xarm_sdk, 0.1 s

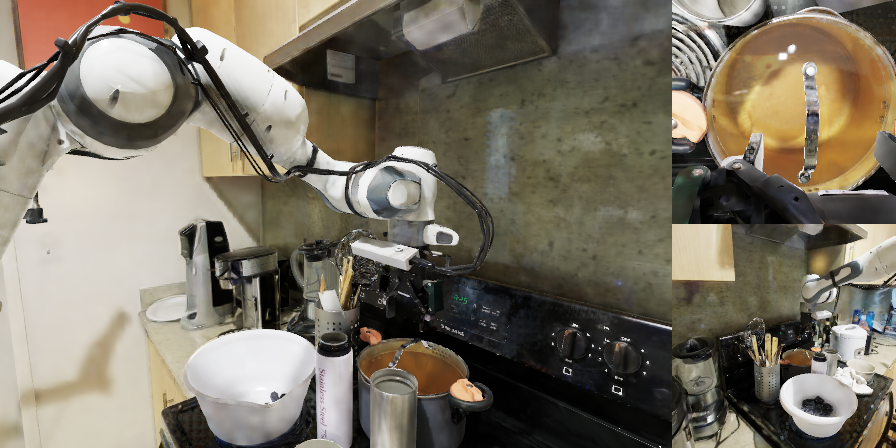R 680 -33 220, -2 0 -100, 3 100 0, 79. Camera 141 -452 509, 64 76 -13, 76 -65 -1
arm.set_servo_cartesian([679.9, -32.9, 219.6, 179.9, -1.1, 178.0])
arm.set_gripper_position(850)

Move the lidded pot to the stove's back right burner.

arm.set_servo_cartesian([696.6, -31.9, 182.1, 179.6, 0.2, 177.7])
